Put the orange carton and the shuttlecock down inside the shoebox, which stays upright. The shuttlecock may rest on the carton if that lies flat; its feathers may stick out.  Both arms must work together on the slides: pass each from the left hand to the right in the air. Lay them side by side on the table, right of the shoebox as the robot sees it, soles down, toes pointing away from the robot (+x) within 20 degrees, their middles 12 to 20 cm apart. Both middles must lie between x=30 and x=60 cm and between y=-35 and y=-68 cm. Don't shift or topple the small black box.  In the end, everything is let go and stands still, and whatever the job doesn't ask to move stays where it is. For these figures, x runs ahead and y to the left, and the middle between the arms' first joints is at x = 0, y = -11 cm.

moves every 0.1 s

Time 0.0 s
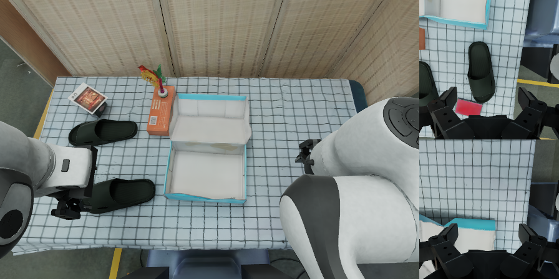C568 R554638279502600504502504400085e556555158 L427638276502600501505501400085e430555156

L497508504500500500460
L495517509500500500460
L491527515500499499460
L490530517500499499460
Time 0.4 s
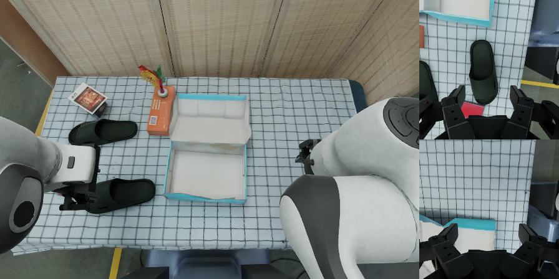C568 R554638279502600504502504400085e556555158 L425645278502600501506501400063e430553160

L491529516500499499463
L493529515500499499472
L493530515501499499481
L493531514501498498490
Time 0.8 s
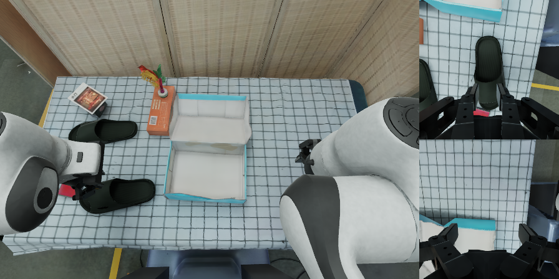C568 R554638279502600504502504400085e556555158 L422657285503600501508501400027e429549173

L494532512
L494531512500499499500
L495531511500498498500
L495531511
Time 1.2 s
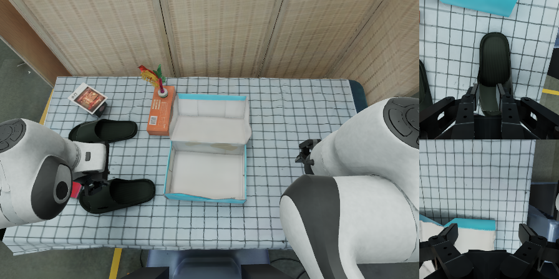C568 R554638279502600504502504400085e556555158 L419672289506600501511501401026e428547188

L495528510501499498500
L497526509501498498500
L497521507
L497519506500499499500
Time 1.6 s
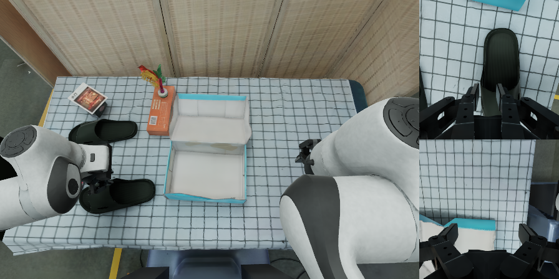C568 R554638279502600504502504400085e556555158 L417682292508600502513501401026e427547199

L498517506
L498516506500499499500
L499509504
L499507504
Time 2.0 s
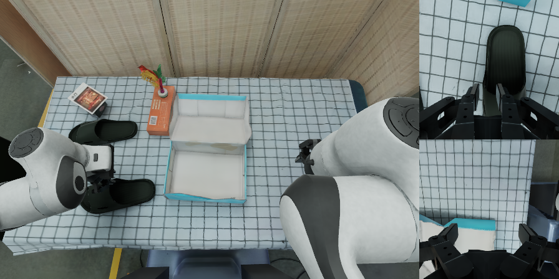C568 R554638279502600504502504400085e556555158 L417688294508600502514501401026e427548206

L499507503501499499500
L498508503
L498508502
L500506502
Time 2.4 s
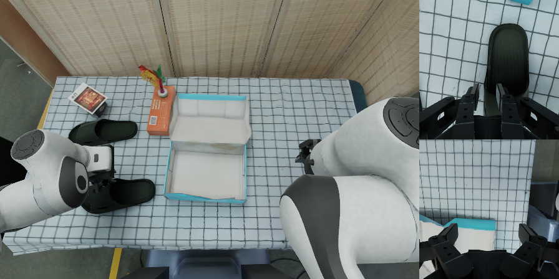C568 R554638279502600504502504400085e556555158 L416690294509600503515502401026e427549208

L500506503
L499507503
L499507503500499499500
L499504502
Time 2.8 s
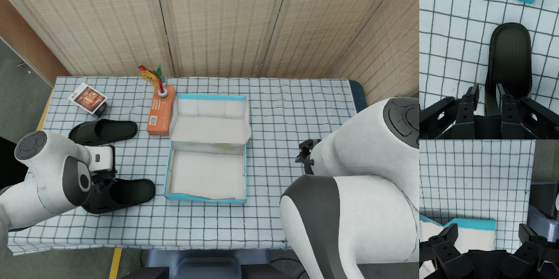C568 R554638279502600504502504400085e556555158 L416693295510599503516501401026e427549211

L499502501
hold
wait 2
L499509501
L499518502
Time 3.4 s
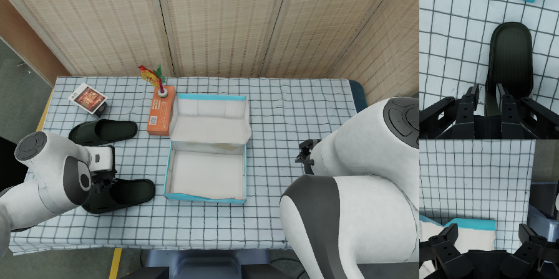C568 R554638279502600504502504400085e556555158 L415695295510599503516501401026e427550214

L500529503
L502533503
L503526503
L502519502
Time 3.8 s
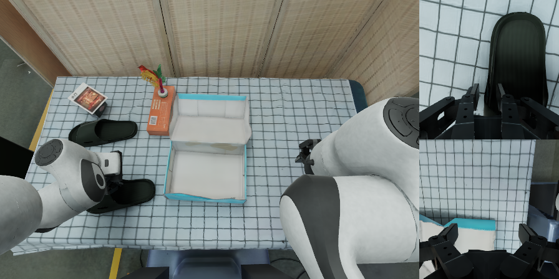C568 R554638279502600504502504400085e556555158 L416707295510599503516501401026e427554225

L501508503500500500474
L500503501500500500474
L500500501500500500478
L500500500500500500487
